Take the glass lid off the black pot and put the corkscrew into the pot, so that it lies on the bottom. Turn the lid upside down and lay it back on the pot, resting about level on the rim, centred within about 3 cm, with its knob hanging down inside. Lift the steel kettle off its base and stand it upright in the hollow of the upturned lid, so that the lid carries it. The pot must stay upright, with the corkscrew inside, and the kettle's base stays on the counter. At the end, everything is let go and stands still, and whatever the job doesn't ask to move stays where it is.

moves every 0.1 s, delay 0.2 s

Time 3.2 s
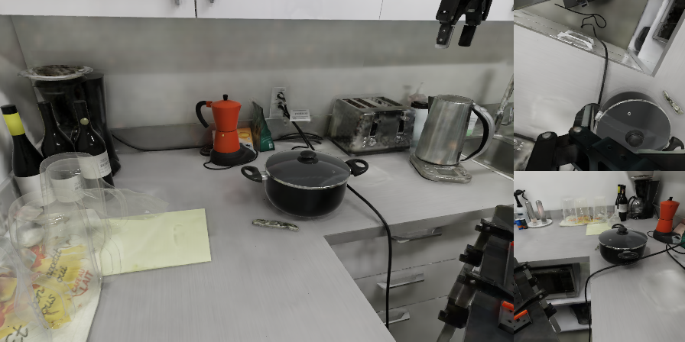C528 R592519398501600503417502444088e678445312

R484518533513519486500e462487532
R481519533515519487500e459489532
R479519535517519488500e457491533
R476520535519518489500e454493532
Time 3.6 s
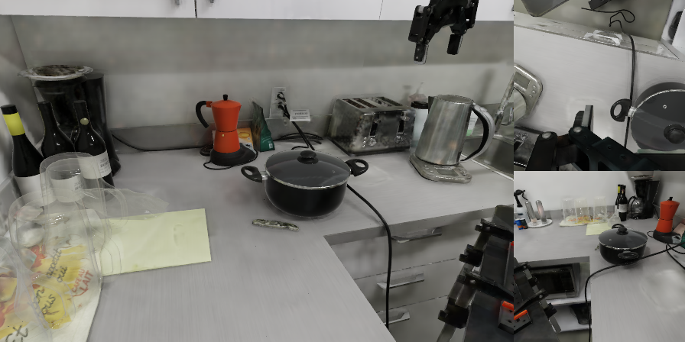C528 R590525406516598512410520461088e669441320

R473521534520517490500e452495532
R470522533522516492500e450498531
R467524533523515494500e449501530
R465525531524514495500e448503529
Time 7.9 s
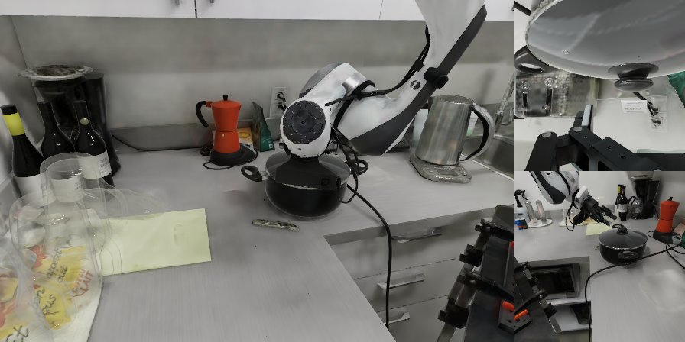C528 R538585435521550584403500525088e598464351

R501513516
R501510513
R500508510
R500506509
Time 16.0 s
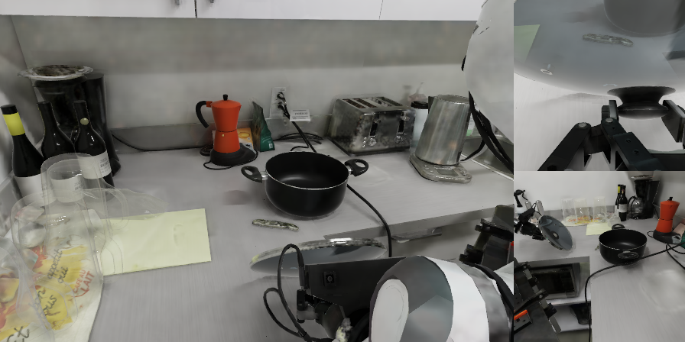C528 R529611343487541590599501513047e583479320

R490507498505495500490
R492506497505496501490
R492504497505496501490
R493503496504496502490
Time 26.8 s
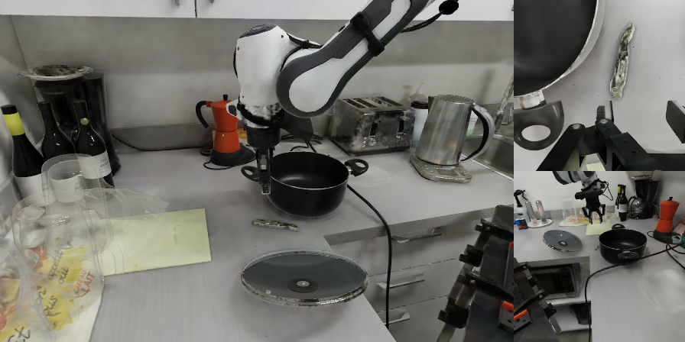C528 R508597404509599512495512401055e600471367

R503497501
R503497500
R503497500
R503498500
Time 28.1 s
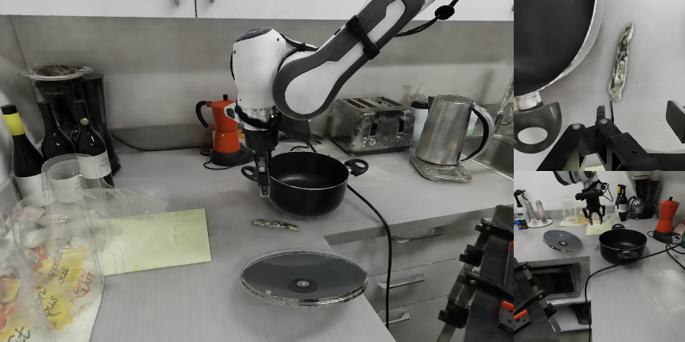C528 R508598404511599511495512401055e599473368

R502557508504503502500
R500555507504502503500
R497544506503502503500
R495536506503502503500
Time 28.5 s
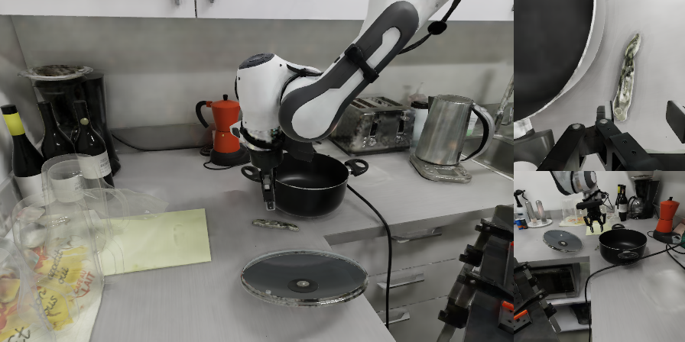C528 R512610405514598514494515401055e597477370

R494530506503502503500
R492526507503501504500
R492524506503501504500
R492521506502501503500
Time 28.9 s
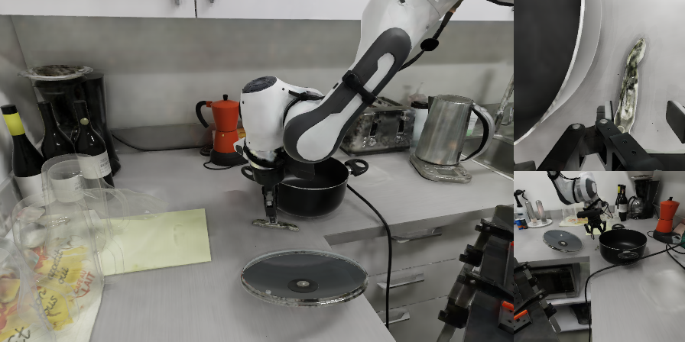C528 R514619406514598515492516402055e594482371

R492519505502501503500
R492518505502501503500
R492519505502501503500
R493519505502501503500
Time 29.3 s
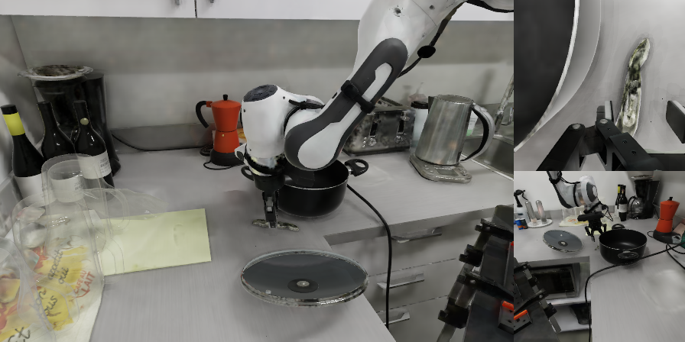C528 R514623406514598515492516402055e593484372

R492518505502500503500
R492515505502500503460
R492513504501500503460
R492511504501501503460
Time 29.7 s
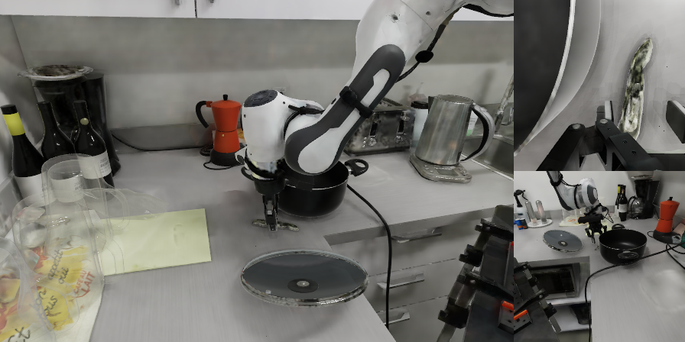C528 R514625407514598515492517402055e593486372

R492510504501500503460
R492510503501500503470
R493510503501500503480
R495511501501500503490
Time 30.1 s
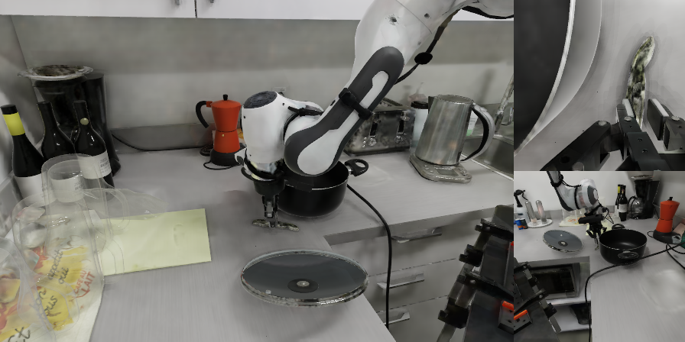C528 R514626407514598516492517402016e592487372

R497511500
R499511500
R500511499
R501511499
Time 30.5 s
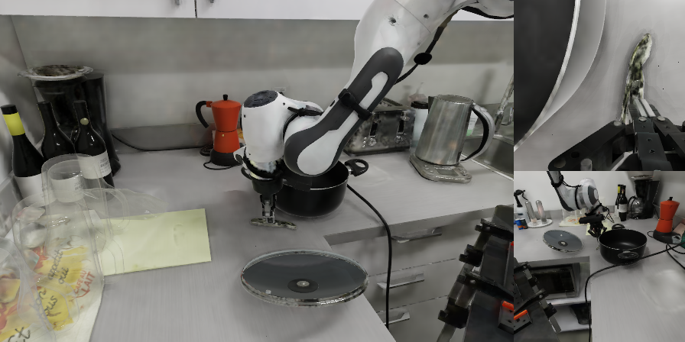C528 R512626408511598517492518402000e592487372

R501511499
R501511499
R501511499
R501511499
R501511499
R501511499
R501511499
R501511499
R501511499
R501511499
R501511499
R501511499
R501511499
R501511499
R501511499
R501511499
R501501498
R501492498
R500488498498501501515
R499485497496501503515
R498482496494501504529
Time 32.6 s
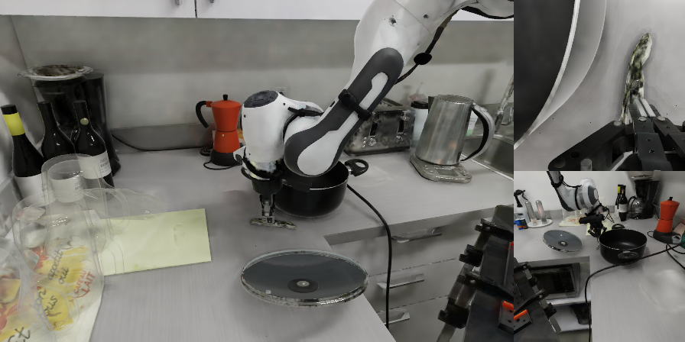C528 R512626408511598517491518402002e592487372

R498481494492501505519
R499480493491501505534
R499480492491500506526
R500480491491500506533
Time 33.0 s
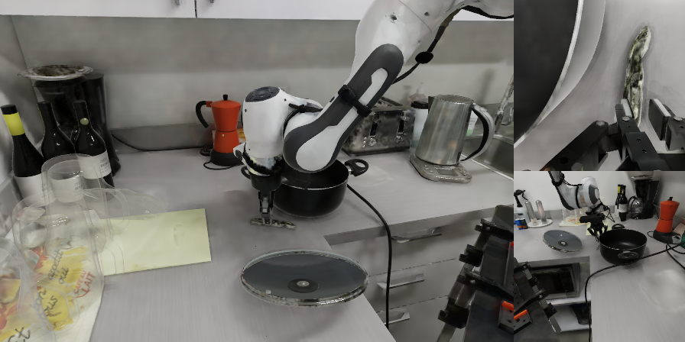C528 R510624408508599514489515402028e593486373

R501481490490499506524
R503483491492499504514
R505485492495499503500
R505487492496498501500
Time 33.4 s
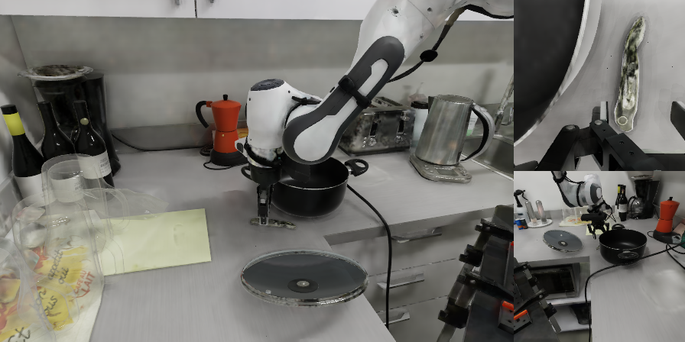C528 R508622408503600507487507401064e596486376

R505488491497498501500
R505488491497498501500
R506488493497499501500
R506489495
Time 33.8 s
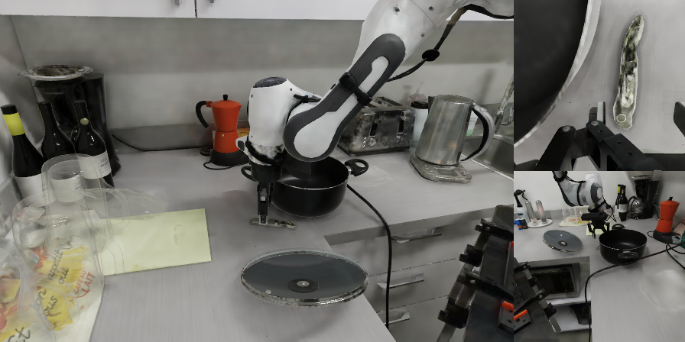C528 R508621408501600505487505401067e597485377

R505491497
R503495498
R501499498
hold
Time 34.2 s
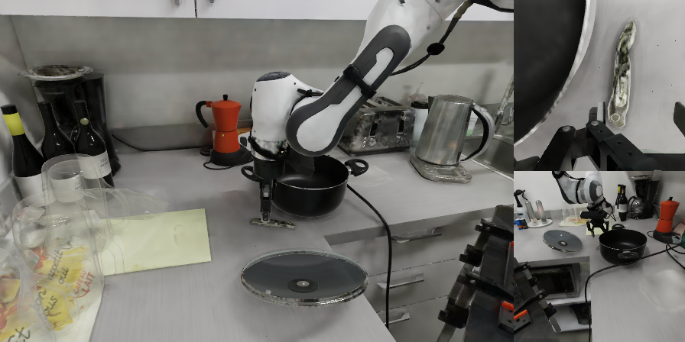C528 R509618406501600503488503401067e599483377

R499502500
R498502501
R498502502
R498502502
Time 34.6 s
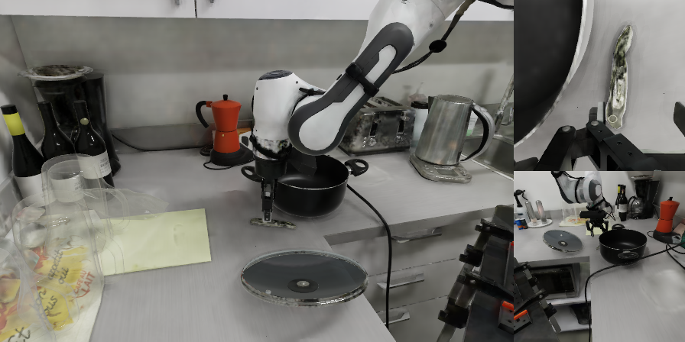C528 R510618406500600503488503401067e599482377

R498502502
R498502502
R498502502
R498502501
R497511501501503500500
R497518501501506500500
R497523501501507500500
R496524502502508499500
R495522502502507499500
R495518502503505499500
R495515503503503500500
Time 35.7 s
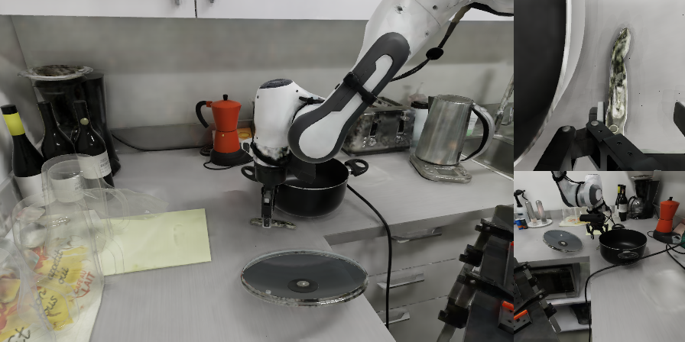C528 R510623405501600502483502401067e598485378

R496513504503502500500
R497512504503502500500
R497513505503502499500
R497511504503501499500
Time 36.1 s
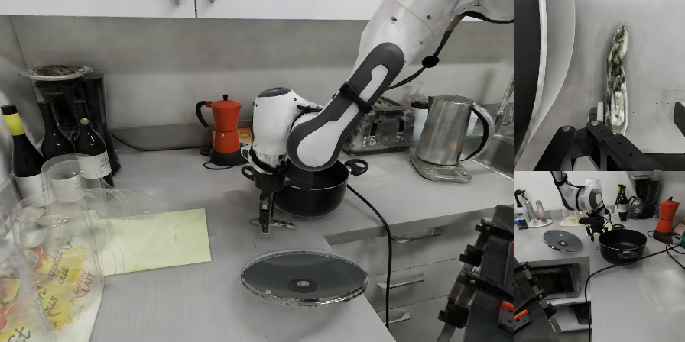C528 R510627405500600502480502402067e597488378

R497508504503501499460
R497505504503501499460
R497504504503501499460
R498503504503501499460
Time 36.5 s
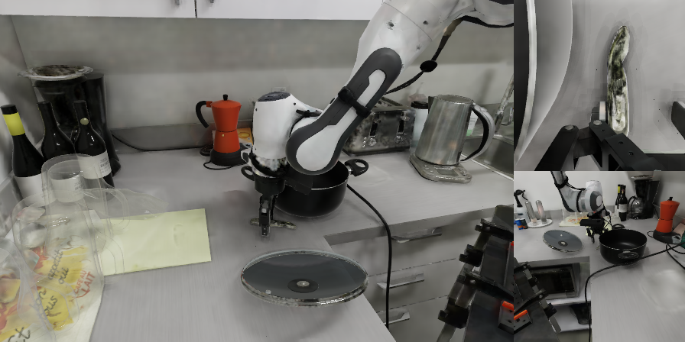C528 R510629405500600501480501402058e596489378

R498503503503501499460
R499504503503500499468
R501505502502500499478
R502505501501500499478
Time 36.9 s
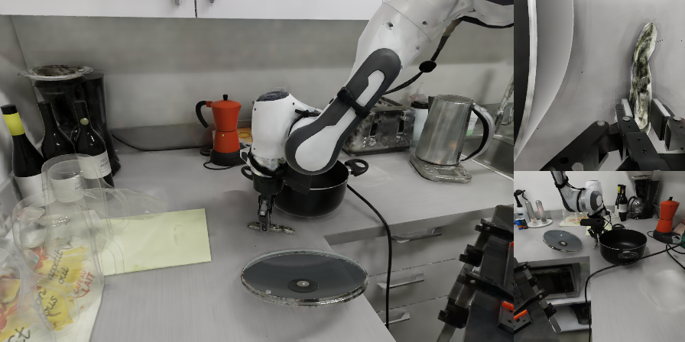C528 R509629406500600503479503402022e596489378

R503505501500500499478
R503505501
R503505501
R503505501
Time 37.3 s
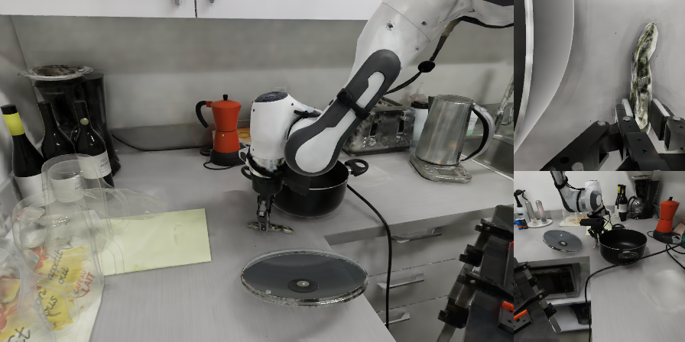C528 R508629406500600504479504402022e595489377

R503505501
R503505501
R503505501
R503505501
R503505501
R503505501
R503505501
R503505501
R503505501
R503505501
R503505501
R503505501
R503505501
R503505501
R503495501
R503485501
R504470502
R504454502
R507432503
R509414502
R512428498
R518428497498499498490
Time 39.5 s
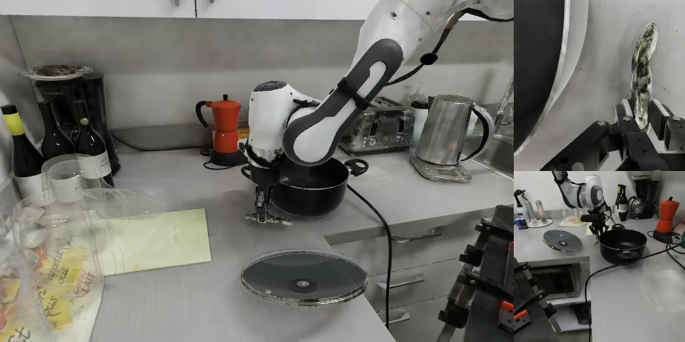C528 R507621409500600506478506403022e597486377

R521429496497498498490
R526432503496498499490
R531434511496497499490
R537449520496497499490
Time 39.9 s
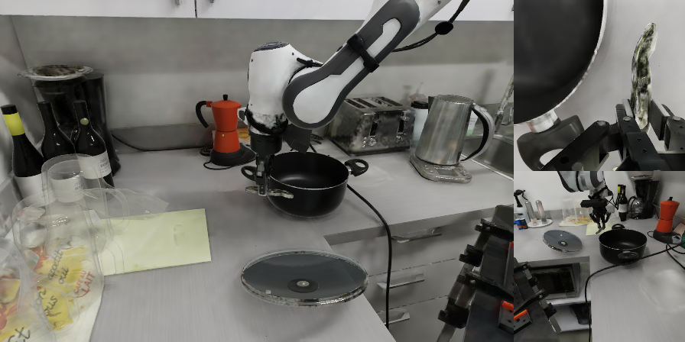C528 R507602412500600507477507403022e603476375

R541463524496497499490
R539475522495497499490
R537483521495497499490
R535486521495497499490
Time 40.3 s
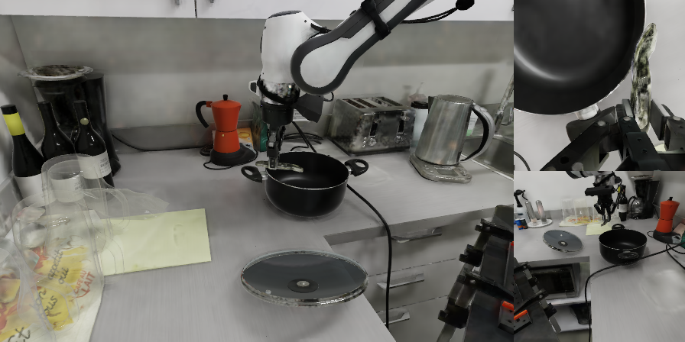C528 R514590422500600506476506403022e610469376

R534486522495496499490
R527486513495496500490
R526488515495497500490
R526490517495497500490
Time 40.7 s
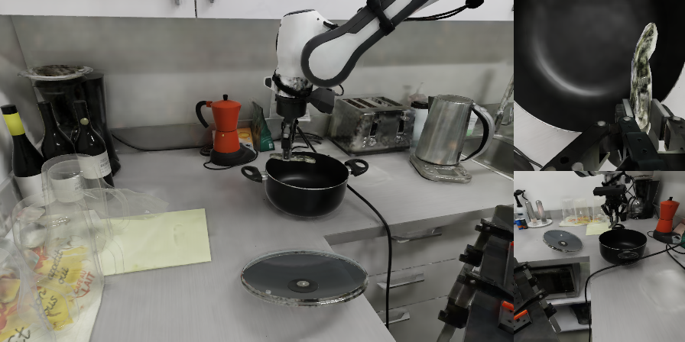C528 R524590433500600505477505403022e615468379

R526492519495497500490
R523505518496497500490
R518517515496497501490
R510520508496497501490
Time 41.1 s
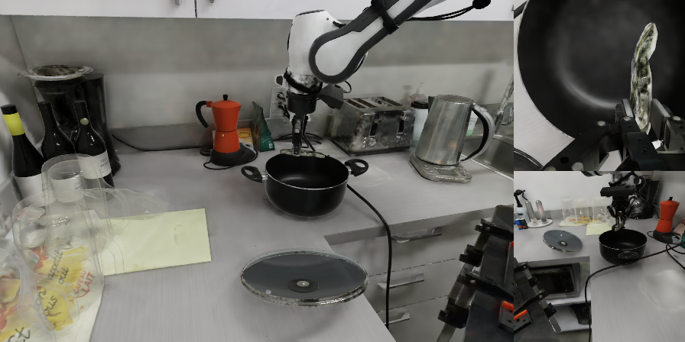C528 R531590441501600503477504403022e618469382

R503528504497497502490
R497533502498496502490
R496538501499496502490
R495528502500497502490
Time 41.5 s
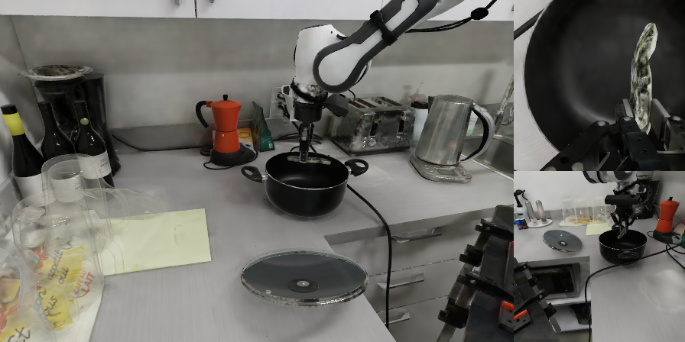C528 R536599444502600500476501403022e619472385

R494529502500497502490
R493527502500498502490
R493527502
R493524502
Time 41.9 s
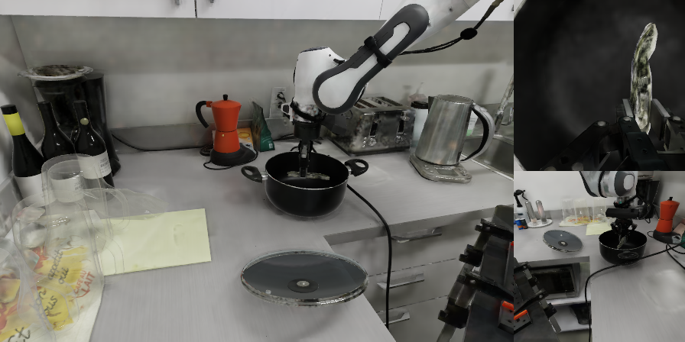C528 R537611443502600499478500402022e617479389

R493516503
R493511503
R493507504
R493505503
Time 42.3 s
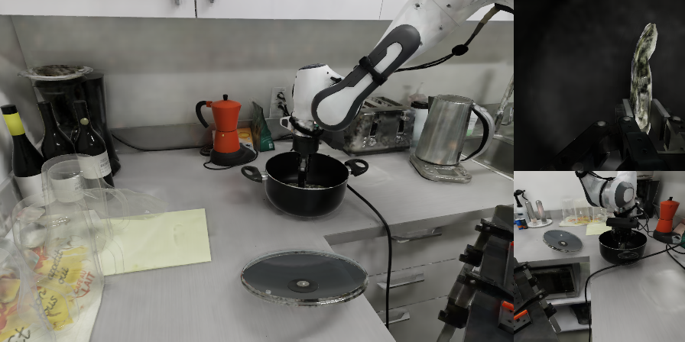C528 R537621443502600499479499402022e615485392

R494504503
R494503502
R494502502
R494501503
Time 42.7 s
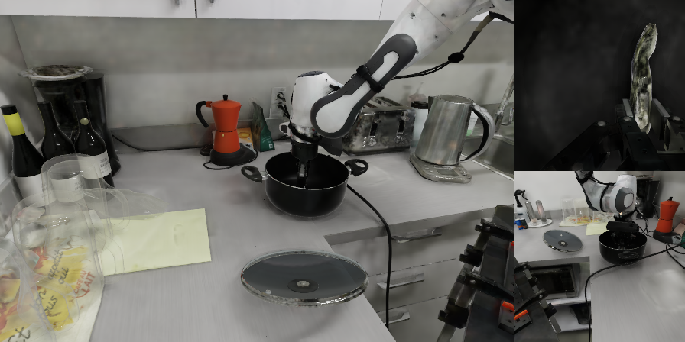C528 R537625443502600499479499402022e614488393

R494501503
R494498503
R494495502
R495494502
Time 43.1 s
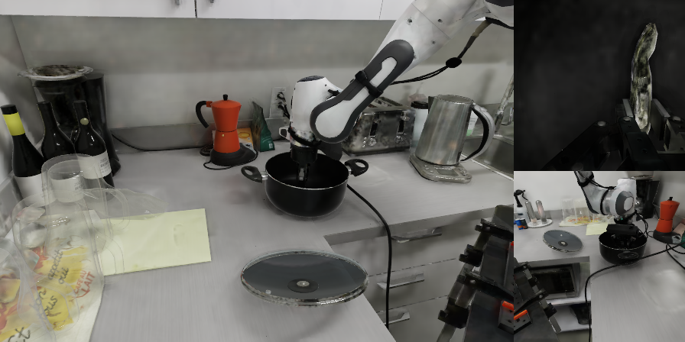C528 R537627443502600499479499402022e613490393

R495494501
R495494501
R495494501
R496495501
R498495501
R499496500
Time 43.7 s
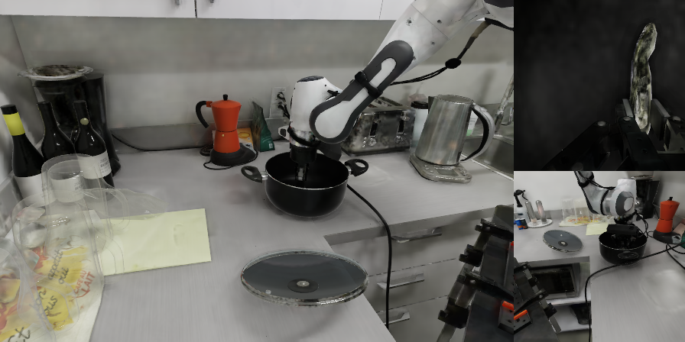C528 R536627444501600499479499402022e613490393

R500496499
R500497499
R501497499
R501497498
R501497498
R501497498
R501498498
R502498498
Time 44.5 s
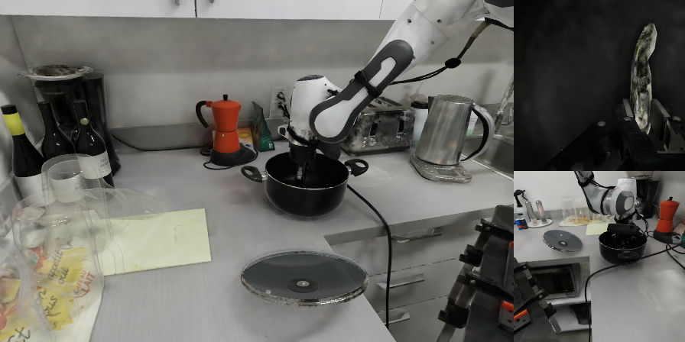C528 R535627444500600500479500402022e613490393

R502499498
R503500498
R503500498
R503500498
R502499499500500500514
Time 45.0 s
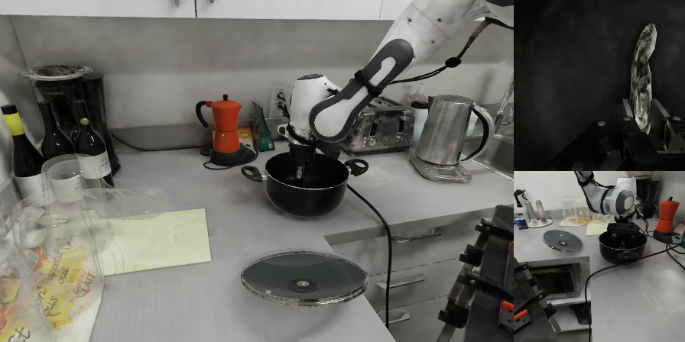C528 R535626444500600500479500402022e613490393

R501499500500500500514
R500499500500500500514
R500500500500500500507
hold
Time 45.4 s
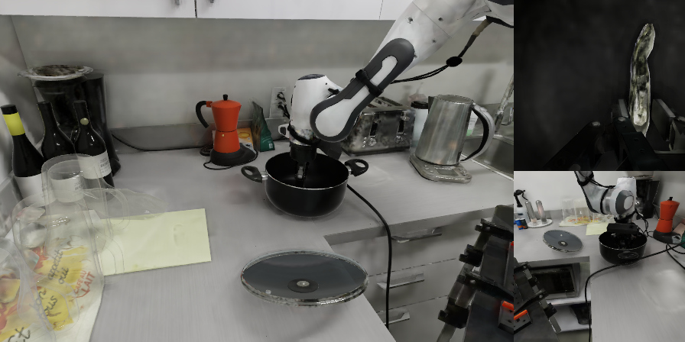C528 R535626444500600500479500402029e613490393

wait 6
R501479500
R503457500
R506437499
R510425497
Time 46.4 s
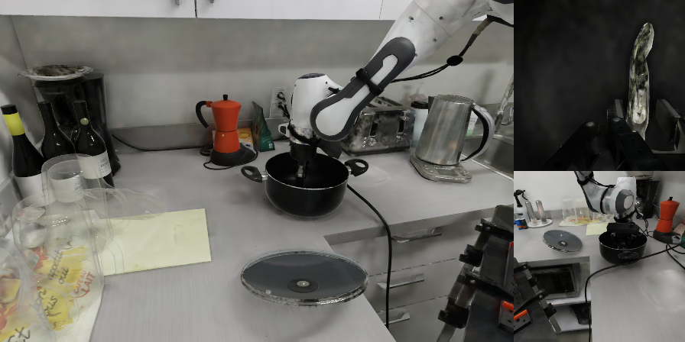C528 R535624444500600500479500402036e614488393

R513421494
R514422492
R514424490
R514426490
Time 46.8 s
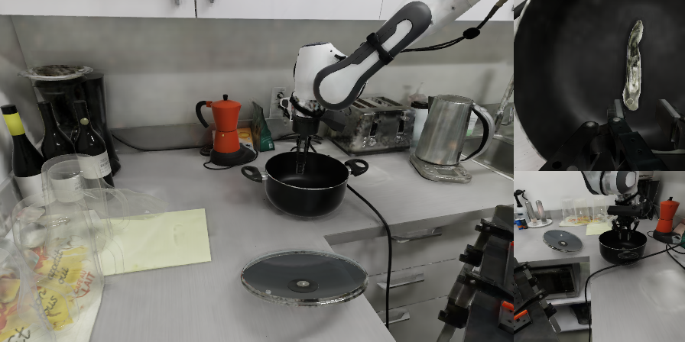C528 R535604446499600501478501402036e620477389

R512448491
R509470493
R506489493
R503500494
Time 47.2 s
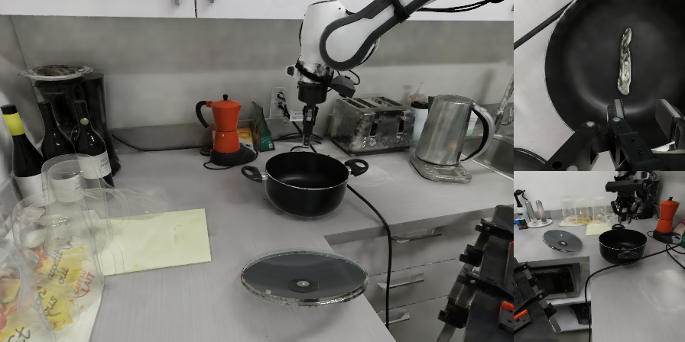C528 R538584445500600502478501402036e625466383

R501502495
R500500497
hold
R499498500
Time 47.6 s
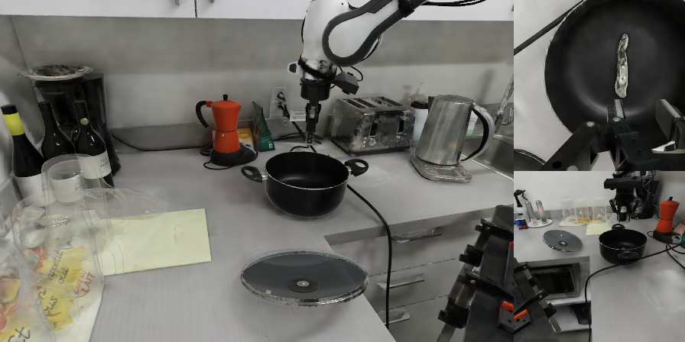C528 R539583443501600501479501402036e626464381

R499498501
R499498501
R499498501
R499498501
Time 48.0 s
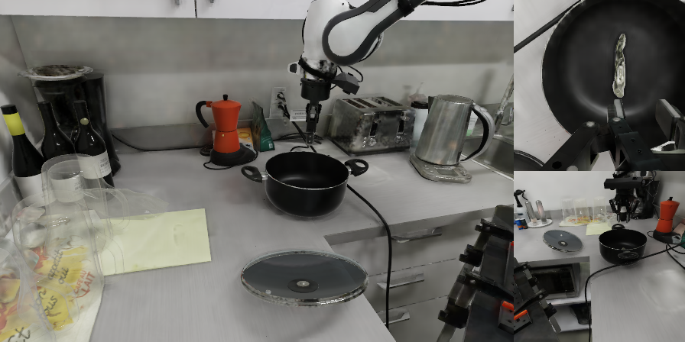C528 R539583443500600500479500402036e626464381

R499498501
hold
hold
hold
hold
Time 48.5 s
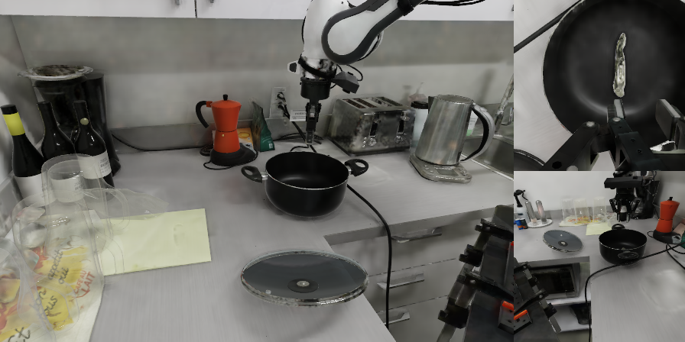C528 R539582443500600500479500402037e626464381

hold
R498502476497497500500
R495504453495495500500
R494505432493493500500
R497505423493492500500
R500504421493492500507
